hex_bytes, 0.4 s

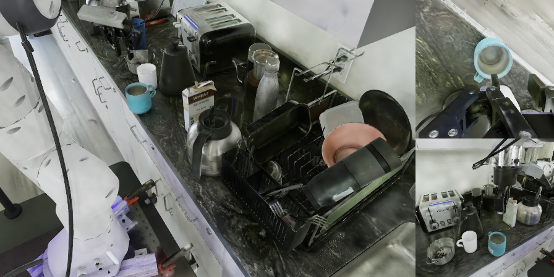R -262 543 913, -3 100 1, -94 -3 35, 40. Camera 775, 0 71 70, 100 0 0

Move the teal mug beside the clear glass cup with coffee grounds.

79F9079D37FF7FC7A68B9
